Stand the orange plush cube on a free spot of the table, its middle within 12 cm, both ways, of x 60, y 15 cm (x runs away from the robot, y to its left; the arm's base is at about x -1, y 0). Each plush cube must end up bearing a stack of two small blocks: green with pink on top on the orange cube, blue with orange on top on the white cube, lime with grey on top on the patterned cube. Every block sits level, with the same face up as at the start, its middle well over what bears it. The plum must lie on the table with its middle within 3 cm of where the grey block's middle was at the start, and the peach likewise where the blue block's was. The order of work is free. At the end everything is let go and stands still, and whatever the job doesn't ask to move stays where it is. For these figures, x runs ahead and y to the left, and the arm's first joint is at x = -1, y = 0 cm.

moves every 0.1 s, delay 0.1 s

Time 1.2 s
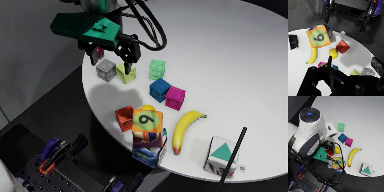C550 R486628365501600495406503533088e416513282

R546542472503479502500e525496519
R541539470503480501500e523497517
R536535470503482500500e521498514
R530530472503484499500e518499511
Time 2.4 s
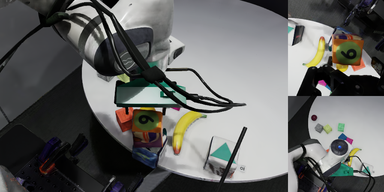C550 R503647350499600500400498501088e429512290

R506500495
R504500496
R502500497
hold
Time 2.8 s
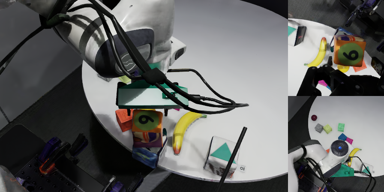C550 R504647349500600500400500501088e428512290

hold
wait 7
R500503500500499500500
R501508500
R501513500
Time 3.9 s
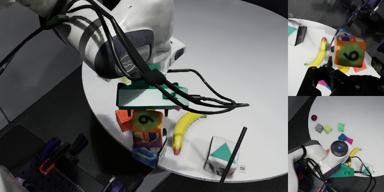C550 R504648349500600501400500500088e429512290

R501517500
R501520500
R502521500
R502522500
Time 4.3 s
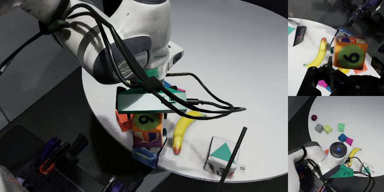C550 R504651349501600501400501499088e430512292

R501522500
R501521500
R501521500
R502521501
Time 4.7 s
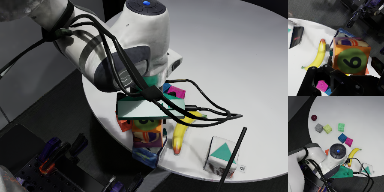C550 R503656348501600501400501499088e434512295

R502521501
R502517501
R502512501
R502508502
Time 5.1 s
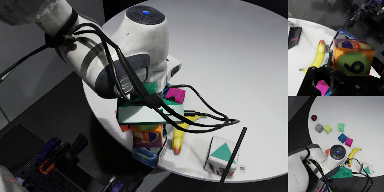C550 R503660348501600500400501499088e437512298

R502505502
R502504502501500501460
R502504502501500501460
R501504502500500501460
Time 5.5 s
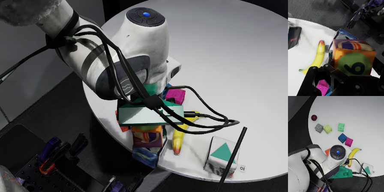C550 R504660348501600501400501498077e437512298

R501504501500501501460
R501502501500501501460
R501501502500501501460
R501494502500500501460
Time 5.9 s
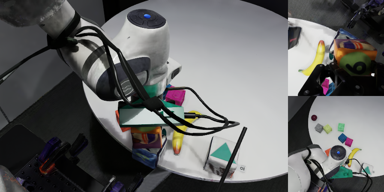C550 R504661348501600501400501499068e438513299

R500487502
R499476501
R497467500
R496469499
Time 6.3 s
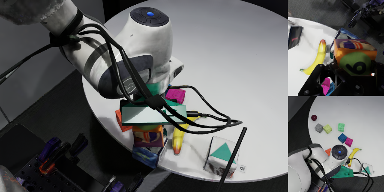C550 R505659349500600501400500499068e437512298

R496475498
R495483497
R494490496
R494493496
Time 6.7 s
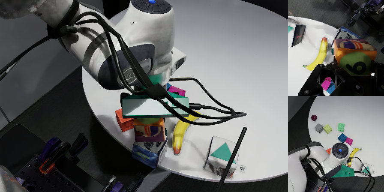C550 R505654350501600501400501499068e434512295

R494493496
R495493497
R497494498
R497496498
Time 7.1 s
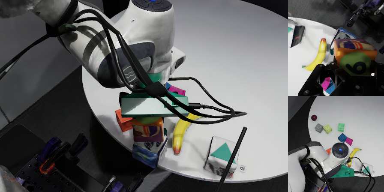C550 R504653349500600501400500499068e433512294

R498499498
R498501498
R499502499
R501502499
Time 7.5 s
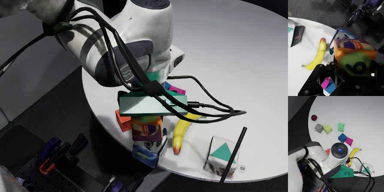C550 R503652349500600501400500499068e431512293

R502501500
R502501500
R502501501
R502501501
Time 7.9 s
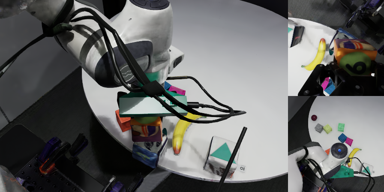C550 R504652348500600501400500498068e431512292

R501501501
R501501501
R501485503
R501469504
R500447510
R499430516500499500490
R496424527
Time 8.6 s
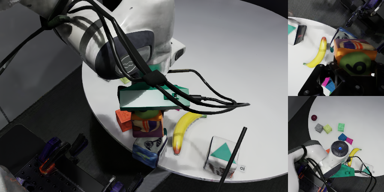C550 R504643350500600501400500497068e427512289

R494425535
R491435547500499500490
R490446556
R490462559499499502490
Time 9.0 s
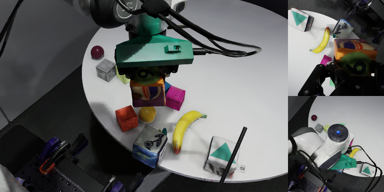C550 R504622361503600502400503495068e421512284

R491475559499499503490
R492485558499500504490
R494494544499501505490
R494499545499501505490
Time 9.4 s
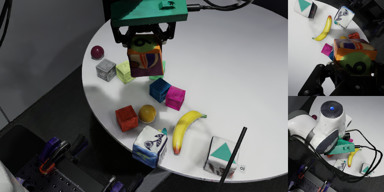C550 R503614375505600501400505493068e424512288

R493501547499501505490
R491500554499500505490
R491501545499500505490
R491504547500500505490
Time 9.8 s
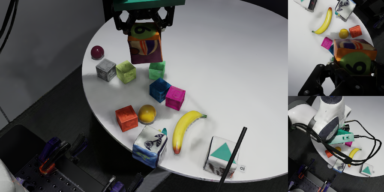C550 R502614386505600501400505492068e429512295

R491507549500500505490
R490509554500500505490
R491508545500501505490
R491512547500501505490
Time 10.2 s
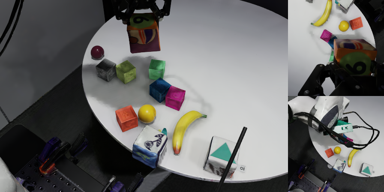C550 R501615398504600501400504491068e434513302

R492515549500501505490
R491517554500500504490
R492515545500500504490
R493519546500500503490
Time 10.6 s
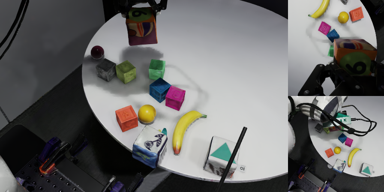C550 R500618408502600501400503491068e439514310

R495522547
R495524551
R497521542
R497525543500499502490
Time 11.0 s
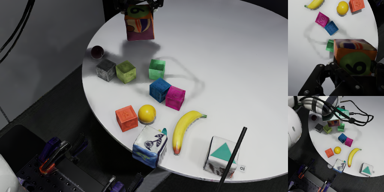C550 R498623419501600501400501491068e443518318

R497528544
R497531548
R497526540
R496530540
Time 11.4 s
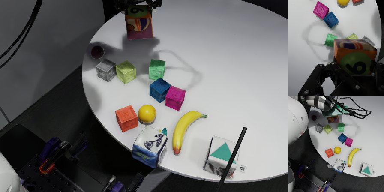C550 R498630428501600500401501489068e448522326

R496533540500499501490
R496538543
R496532536
R496536535
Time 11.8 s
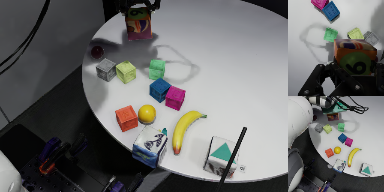C550 R498638436501600500401501488068e451527334

R497538535
R497543536501500502490
R497535530
R497540528
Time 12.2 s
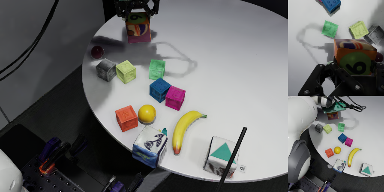C550 R497647443501600500401501487068e455533341

R497543527501500501490
R497548528
R497539523
R498542520501500501490
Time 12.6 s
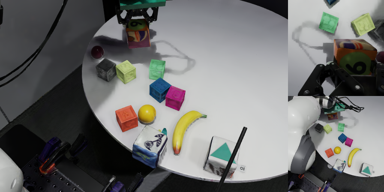C550 R497658448501600500401501486068e457540346

R499541518
R500541516
R499539514
R499532513500500501490
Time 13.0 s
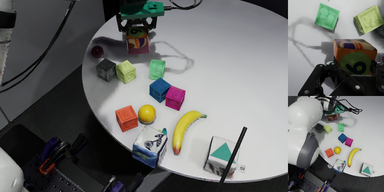C550 R497667450501600500401501485068e459545351

R499527511
R499523510
R500521509
R500520508
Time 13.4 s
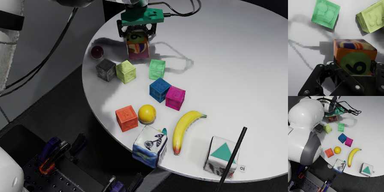C550 R497673451500600500401500485068e460549353

R499519507
R499519507
R499519506
R499518506
